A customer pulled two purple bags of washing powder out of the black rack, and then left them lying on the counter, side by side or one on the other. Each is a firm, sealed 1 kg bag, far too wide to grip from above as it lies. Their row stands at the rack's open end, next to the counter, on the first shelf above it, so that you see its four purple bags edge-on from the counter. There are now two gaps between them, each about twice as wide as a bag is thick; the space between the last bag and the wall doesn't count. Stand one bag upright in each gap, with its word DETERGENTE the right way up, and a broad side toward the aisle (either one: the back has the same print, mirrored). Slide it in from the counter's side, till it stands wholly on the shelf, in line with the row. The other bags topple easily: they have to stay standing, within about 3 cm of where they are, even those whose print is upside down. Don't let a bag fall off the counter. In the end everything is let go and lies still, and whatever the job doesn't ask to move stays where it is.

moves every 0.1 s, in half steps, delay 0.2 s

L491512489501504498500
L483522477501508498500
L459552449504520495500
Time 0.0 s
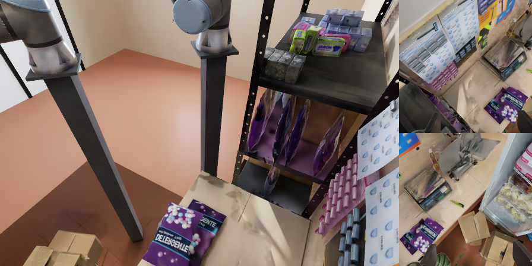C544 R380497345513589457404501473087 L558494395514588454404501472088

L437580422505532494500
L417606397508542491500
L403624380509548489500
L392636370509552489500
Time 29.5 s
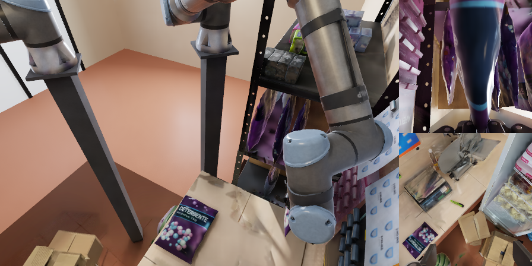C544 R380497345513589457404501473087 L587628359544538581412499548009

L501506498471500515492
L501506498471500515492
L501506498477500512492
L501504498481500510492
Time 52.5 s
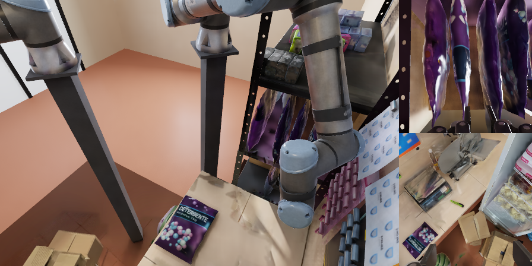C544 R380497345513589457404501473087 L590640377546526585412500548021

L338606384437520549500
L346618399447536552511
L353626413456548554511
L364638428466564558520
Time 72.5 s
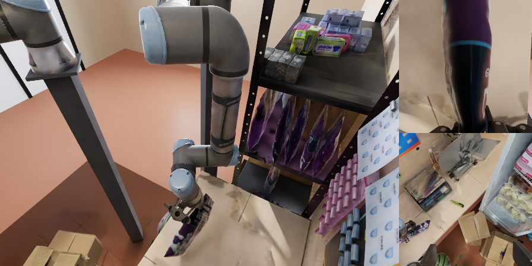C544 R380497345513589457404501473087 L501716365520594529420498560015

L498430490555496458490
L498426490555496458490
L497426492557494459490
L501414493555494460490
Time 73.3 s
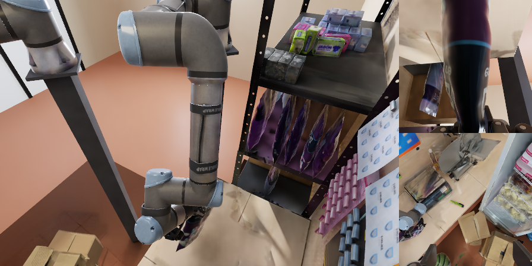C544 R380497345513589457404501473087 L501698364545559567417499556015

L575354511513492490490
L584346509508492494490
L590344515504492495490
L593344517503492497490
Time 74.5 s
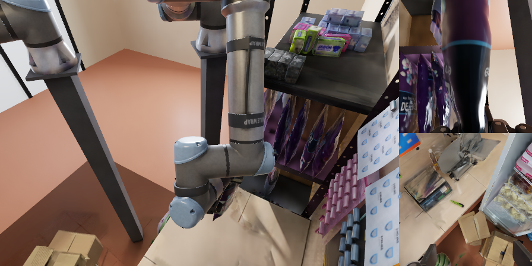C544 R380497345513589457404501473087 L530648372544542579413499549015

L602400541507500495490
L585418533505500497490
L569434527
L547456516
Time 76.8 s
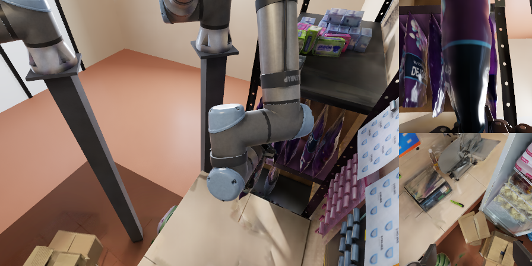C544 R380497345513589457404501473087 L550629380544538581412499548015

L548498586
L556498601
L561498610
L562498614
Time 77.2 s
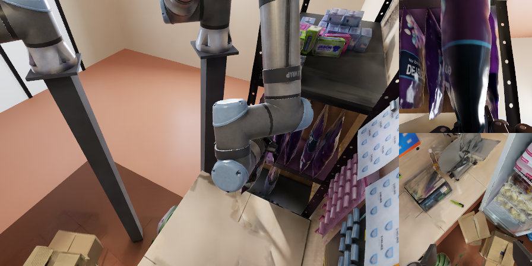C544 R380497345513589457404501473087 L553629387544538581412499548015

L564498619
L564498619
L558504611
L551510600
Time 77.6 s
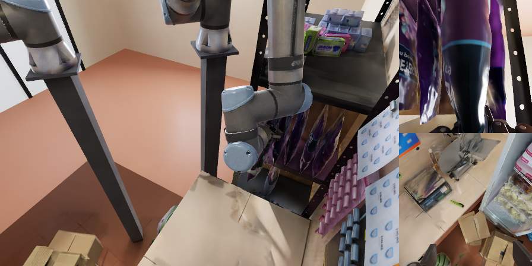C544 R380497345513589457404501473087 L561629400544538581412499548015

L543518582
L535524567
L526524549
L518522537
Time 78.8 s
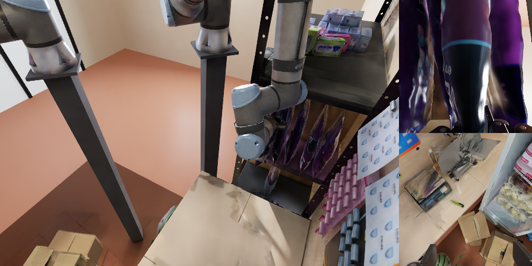C544 R380497345513589457404501473087 L570634417545530584412499548015

L508514518526500485490
L518514537522502487490
L525514551516502490490
L530514557514500493490
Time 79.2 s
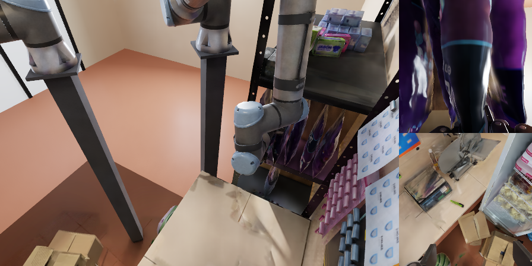C544 R380497345513589457404501473087 L570636416547516587412499548015

L528514556510500495490
L525514551508500497490
L519512540505500497490
L514510530
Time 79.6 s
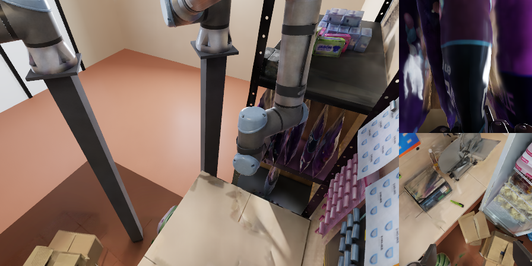C544 R380497345513589457404501473087 L573637422548510587412500548015

L509508521
L504506514
L502504510501500498514
L499504507500500500512
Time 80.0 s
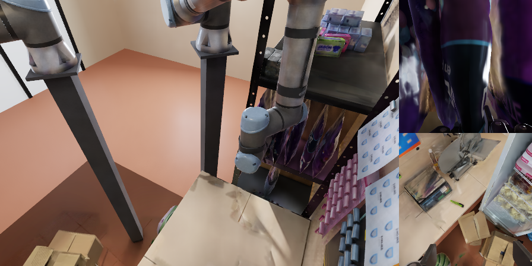C544 R380497345513589457404501473087 L575638426548508587412500548015

L499502504500500500512
L497502503502500501512
L499500502502500501511
hold
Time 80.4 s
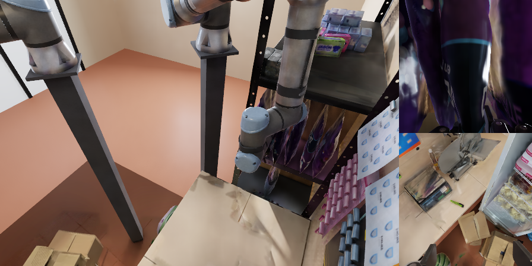C544 R380497345513589457404501473087 L575639427548507587412500548022

hold
hold
hold
hold
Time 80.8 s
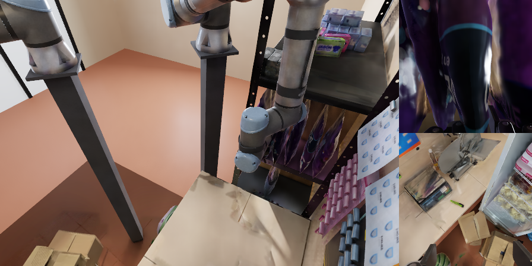C544 R380497345513589457404501473087 L575639427548507588412499548027

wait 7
L498500493
L493500486
L484500470
L475500455
L461500429497500500500
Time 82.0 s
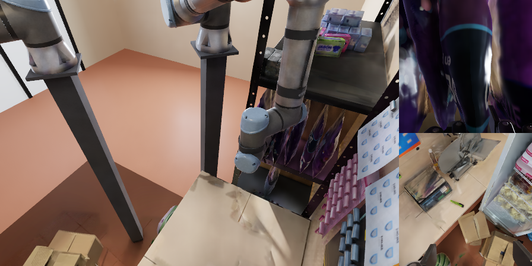C544 R380497345513589457404501473087 L575639426548507587412499548027

L448502410496500502500
L438504391492500503500
L430504376489500506500
L440532392488500508495
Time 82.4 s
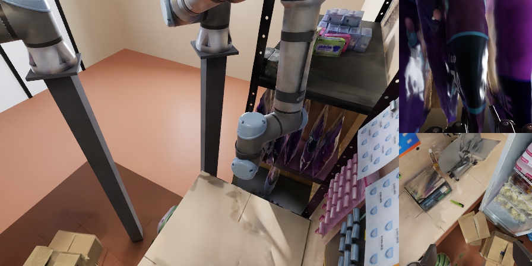C544 R380497345513589457404501473087 L571639419548508587412500548027

L451558413488500508495
L472598447488500508489
L488628474488500508489
L499650492488500508484
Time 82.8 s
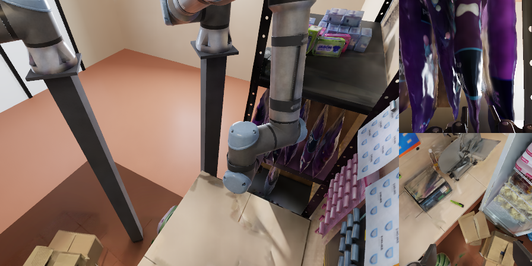C544 R380497345513589457404501473087 L564642406548514587412500548026

L507664504488500508487
L511664509488500508484
L511662512488500508487
L511634512489500506489
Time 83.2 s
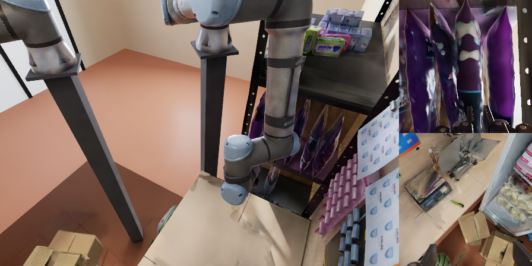C544 R380497345513589457404501473087 L563658403547520586412500548014

L508608509493500505492
L506572508495500503495
L503544505
L502524504
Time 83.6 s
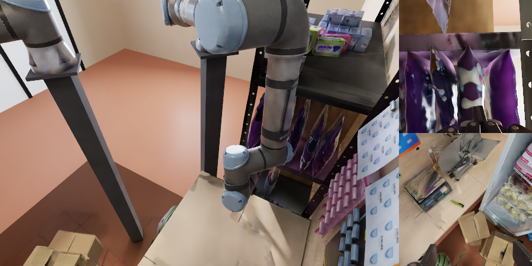C544 R380497345513589457404501473087 L564675404547525585412500548002

L502514504
L500508503
L500504503
hold
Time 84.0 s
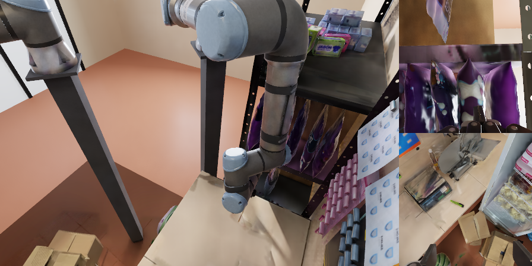C544 R380497345513589457404501473087 L564679405546526585412500548001

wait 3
L505498504
L506498508
L516498519
L522498527
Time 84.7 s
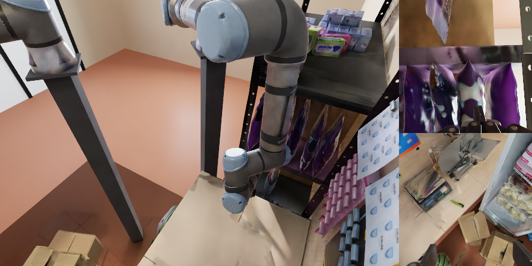C544 R380497345513589457404501473087 L565679405546526585412500548001

L525498532
L525498535
L525498535
L522498535
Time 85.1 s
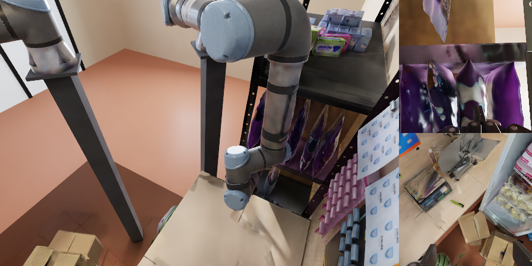C544 R380497345513589457404501473087 L567679408546526585412499548001

L521498534
L521496534
L516496527
L514496520
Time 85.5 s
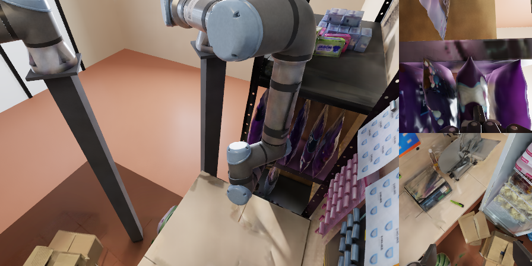C544 R380497345513589457404501473087 L569679413546526585412499548001

L510498513
L508498507
L506498502
hold
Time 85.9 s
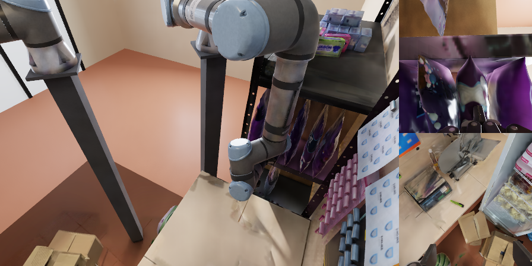C544 R380497345513589457404501473087 L571679416546526585412499548001

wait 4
L492500488
L486500477
L472500447
L461500419
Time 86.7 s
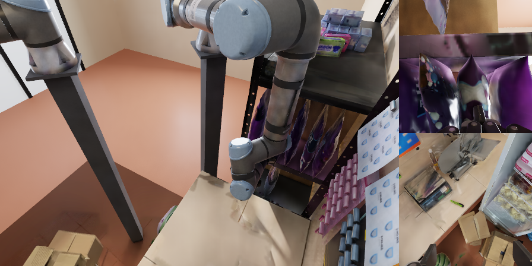C544 R380497345513589457404501473087 L572679416546526585412500548001

L500500402
L539502394
L591502394
L630504395
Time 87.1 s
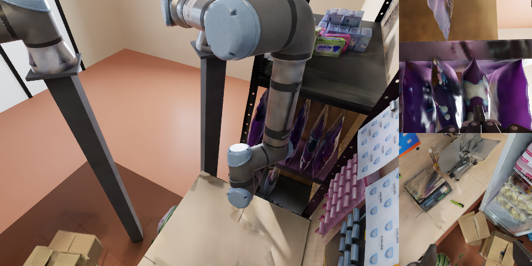C544 R380497345513589457404501473087 L570679407546527584412500548001

L658502399
L673502401
L657502432
L637502460
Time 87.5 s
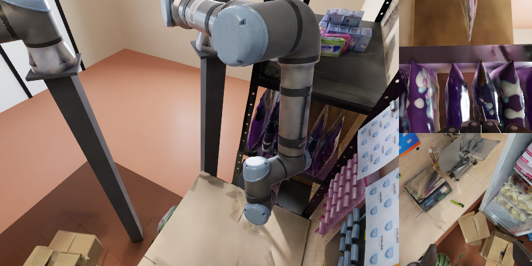C544 R380497345513589457404501473087 L583679394546527584412500548001

L603504499
L577504527
L553504540
L536506544
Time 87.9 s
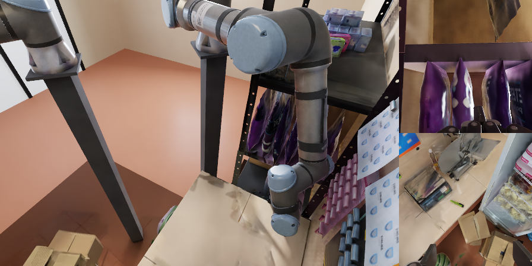C544 R380497345513589457404501473087 L600678388546527584412500548001

L527504542
L521502537
L516500530
L512500523
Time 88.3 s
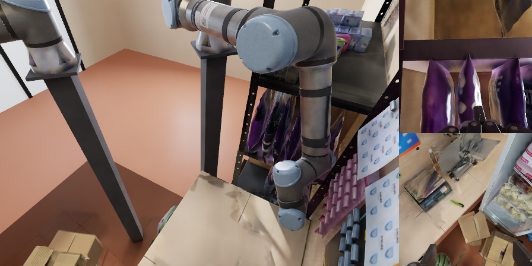C544 R380497345513589457404501473087 L606679392546526585412500548001

L508500515
L505500510
L503502505
L500502503
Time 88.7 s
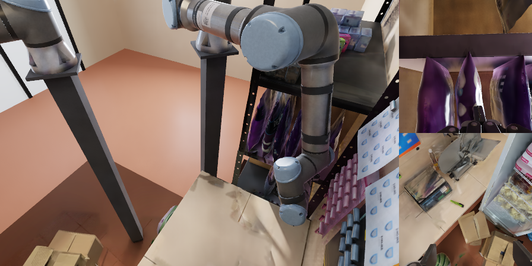C544 R380497345513589457404501473087 L607679395546526585412500548001

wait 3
L494500492
L487500481
L471496451
L455494424
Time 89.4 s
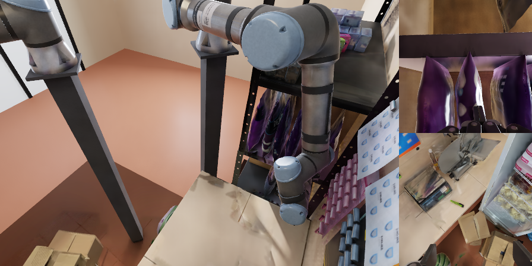C544 R380497345513589457404501473087 L608679396546526585412500548001

L435470410499500502520
L419448401495500503520
L405416405490500505540
L397386408486500507540
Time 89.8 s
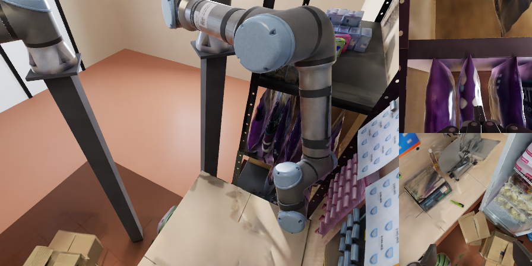C544 R380497345513589457404501473087 L603678388546527585412500548001

L394370414485500508540
L391364422485500508540
L407382436488500508540
L424404450489500506540
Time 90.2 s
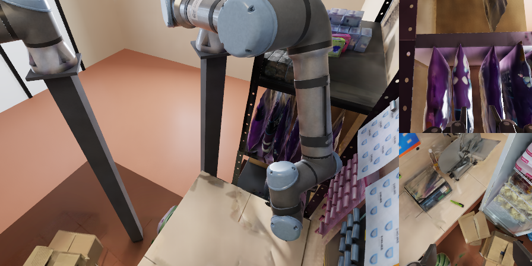C544 R380497345513589457404501473087 L592666377546532583412500548035

L448436468493500505540
L469460481495500503533
L482478490499500502523
L491488495499500502513
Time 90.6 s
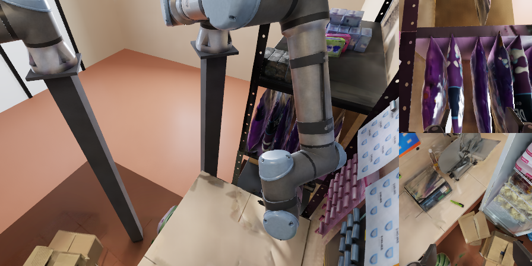C544 R380497345513589457404501473087 L582654371545537582412500548071

L495494496500500500505
L497496497
hold
hold
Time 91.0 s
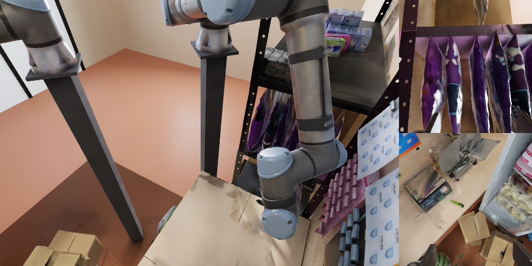C544 R380497345513589457404501473087 L581652370544537581412499548088

hold
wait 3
L505508504500500500495
L511516509501500498495
L526534519504500498479
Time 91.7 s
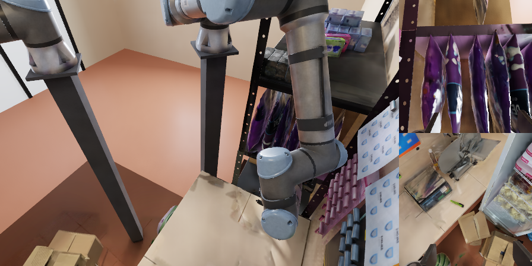C544 R380497345513589457404501473087 L581652370544537581412500548088

L539554528505500497479
L550570537508500497464
L558582542510500495467
L563588546510500495460
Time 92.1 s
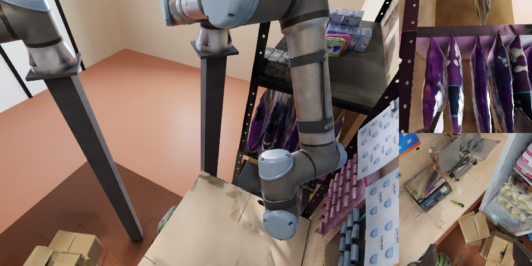C544 R380497345513589457404501473087 L583655371545536582412500548079

L565592548510500495466
L566592549510500495460
L568594550511500496465
L565588553511500496460
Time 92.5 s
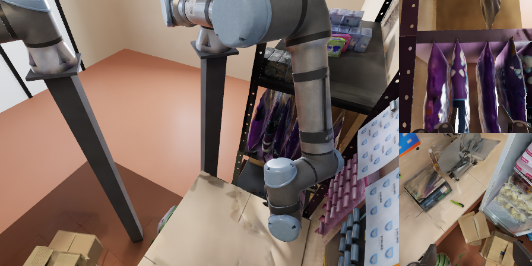C544 R380497345513589457404501473087 L590664376546532583412500548046

L564584555510500495468
L560564565508500497476
L556546572505500497484
L550530577504500498493
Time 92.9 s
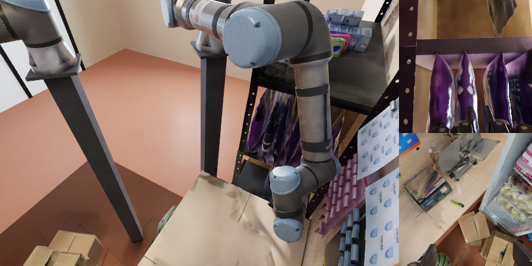C544 R380497345513589457404501473087 L598674381546528584412500548012

L546518579
L535510570
L530506560
L526502549
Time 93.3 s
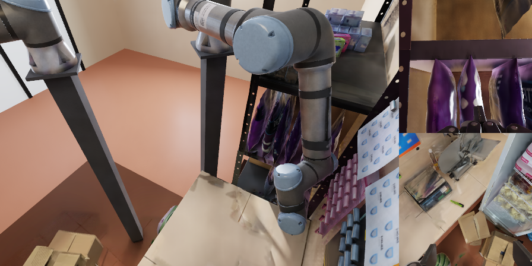C544 R380497345513589457404501473087 L605679390546526585412500548001

L522500542
L518500534
L513500527
L508500518
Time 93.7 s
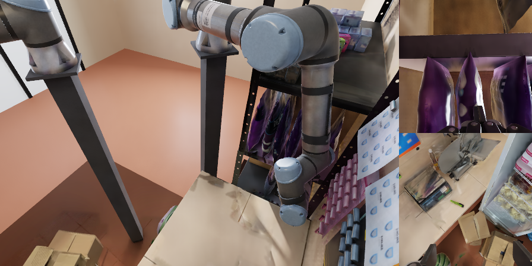C544 R380497345513589457404501473087 L608679396546526585412500548001

L505500512
L503500508
L502500504
L502500504
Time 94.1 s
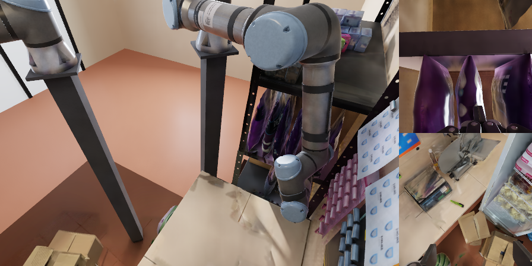C544 R380497345513589457404501473087 L609679398546526585412500548001

hold
hold
hold
L494500489
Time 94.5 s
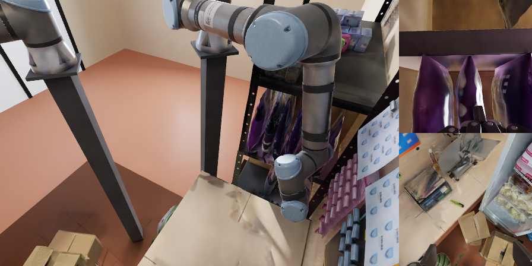C544 R380497345513589457404501473087 L609679399546526585412500548001

L487500478
L470500445
L454500418
L426502420
L404504433
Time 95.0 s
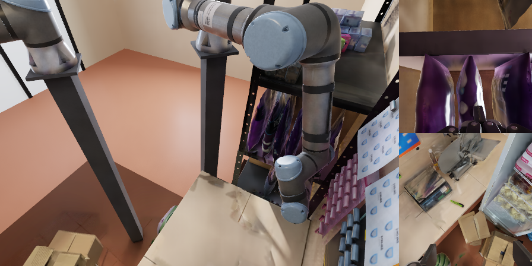C544 R380497345513589457404501473087 L608679396546526585412500548001

L372504480
L349504523
L331504558
L323500580
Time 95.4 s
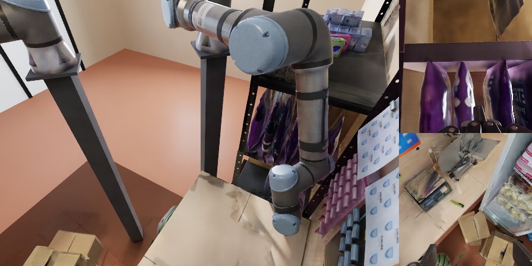C544 R380497345513589457404501473087 L598679388546526585412499548001

L335498590
L348498596
L397498596
L442498592
